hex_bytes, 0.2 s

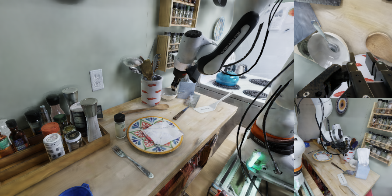R 183 330 801, -4 90 43, -49 36 -80, 25. Camera 472, 2 45 89, 100 -4 0

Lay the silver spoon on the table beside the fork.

79A6809158078047FEB92
